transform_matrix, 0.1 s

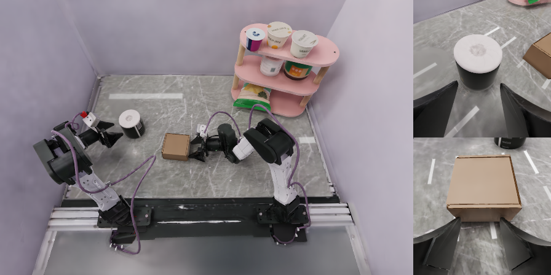R 290 53 39, 11 97 -23, 99 -12 0, 69. L 356 383 104, 70 -70 -14, -70 -71 5, 72. Camera -187 17 949, 51 -3 -86, -2 -100 3
right matrix: 0.031 0.993 0.112 0.290 0.225 -0.117 0.967 0.053 0.974 -0.005 -0.227 0.039; gripper: 0.069
left matrix: 0.137 -0.701 0.699 0.356 -0.061 -0.711 -0.701 0.383 0.989 0.054 -0.140 0.104; gripper: 0.072

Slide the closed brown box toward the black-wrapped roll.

right matrix: 0.045 0.991 0.125 0.297 0.230 -0.132 0.964 0.078 0.972 -0.015 -0.234 0.039; gripper: 0.070
left matrix: 0.105 -0.715 0.691 0.364 -0.044 -0.698 -0.715 0.378 0.994 0.045 -0.105 0.094; gripper: 0.073
